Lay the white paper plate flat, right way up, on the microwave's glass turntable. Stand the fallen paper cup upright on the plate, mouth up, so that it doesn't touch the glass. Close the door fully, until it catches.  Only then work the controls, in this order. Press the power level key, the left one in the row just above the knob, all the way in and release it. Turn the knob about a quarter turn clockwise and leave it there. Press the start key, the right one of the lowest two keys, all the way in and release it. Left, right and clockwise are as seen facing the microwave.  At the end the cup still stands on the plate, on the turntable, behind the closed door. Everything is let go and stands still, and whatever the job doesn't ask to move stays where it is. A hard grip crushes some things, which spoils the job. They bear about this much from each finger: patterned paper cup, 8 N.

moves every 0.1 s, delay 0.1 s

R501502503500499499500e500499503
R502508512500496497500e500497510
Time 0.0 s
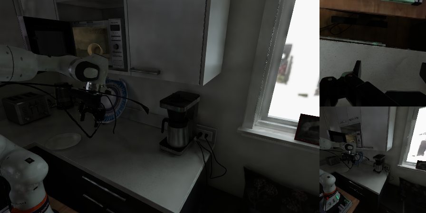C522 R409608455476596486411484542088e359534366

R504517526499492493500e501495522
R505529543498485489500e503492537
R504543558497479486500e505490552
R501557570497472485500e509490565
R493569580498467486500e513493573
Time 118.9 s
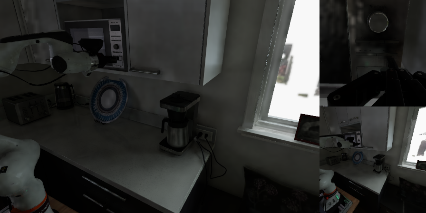C522 R441530513550503587587502450000e326541388

R498494499502500496500
R498494499502500496500
R498495498501500497500
R499497498
R499499499
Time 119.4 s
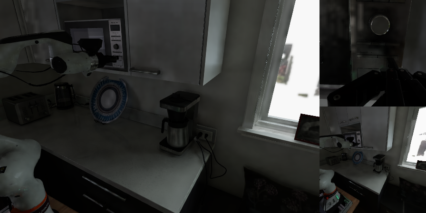C522 R440529513550501587587500450000e325542389

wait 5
R502499502
R503499504
R504498506
R505498508
R506497510
R507496512
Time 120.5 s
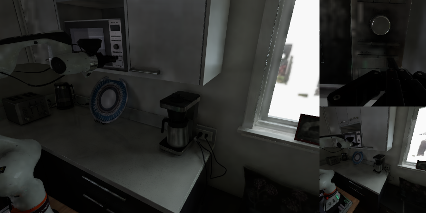C522 R440529513550501587587499450000e323543390

R508495513
R509494514
R510494515
R511494516
R511495516
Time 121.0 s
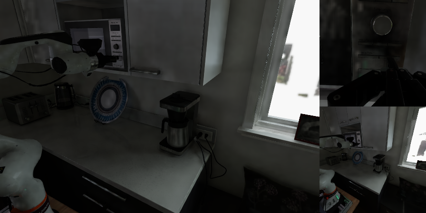C522 R440529514550501587587499450000e323543392

R512495516
R512495516
R512494516
R511494516
R511494516
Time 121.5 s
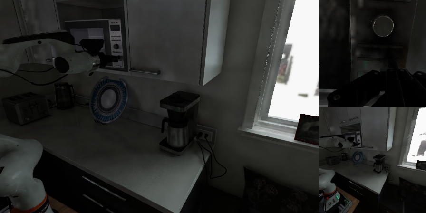C522 R442529516550501587587499450000e325542393

R512494518
R500500500500500500500
hold
hold
hold
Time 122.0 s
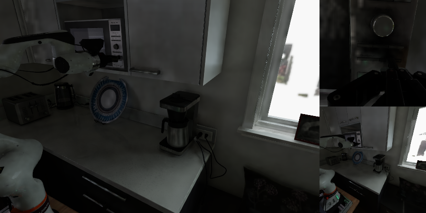C522 R442530516550501587587498450000e325542393

R497500494
R494500489
R487499478501498502540
R480497469501496502540
R469492464499490502540
R463490464498486502540
R463491469498485503540
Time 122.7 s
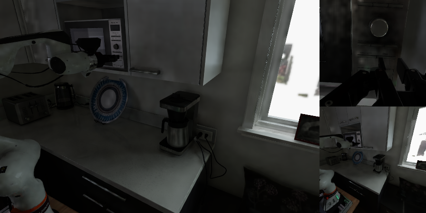C522 R438527509546500589589498454031e323544386

R466494473497486504540
R471497479497487504538
R476499483496489504526
R480500486496491503514
R484501489497492503500
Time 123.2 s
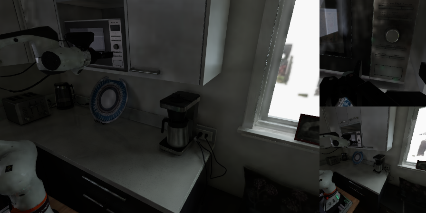C522 R428522500531501595595499469086e320547373

R487502492497494503500
R489503493497495503500
R490503493497495503500
R489502493497495503500
R489502492497495503500
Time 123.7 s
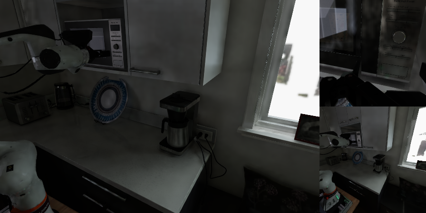C522 R425521498525502597597499475087e319549369

R491502494497496503500
R493504495497498503500
R495505497497499503500
R497506498497499503500
R497506499497499503500
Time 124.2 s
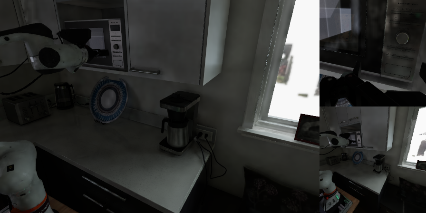C522 R422520496521502598598499479087e319549368

R497506499497499503500
R498504499498499502500
R499502499
hold
hold
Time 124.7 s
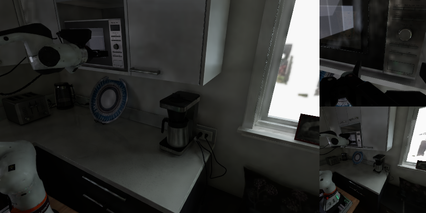C522 R421521496519505598598501481087e320549366

hold
R502500501
R502500501
hold
hold
hold
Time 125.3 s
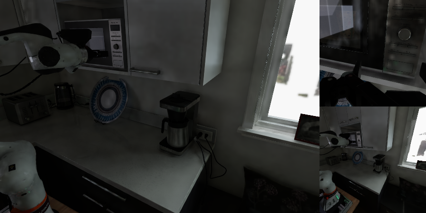C522 R421521495520505598598501480087e320549365

hold
hold
hold
hold
hold
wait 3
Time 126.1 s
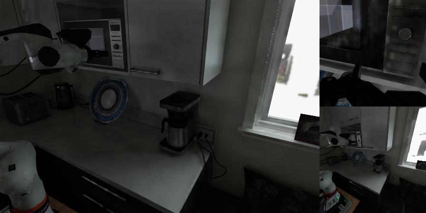C522 R421522496520505598598500480087e320549365

hold
hold
hold
hold
hold
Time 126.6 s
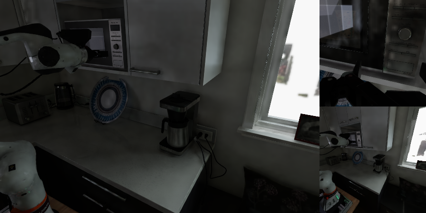C522 R421522496520505598598500480087e320549365

done
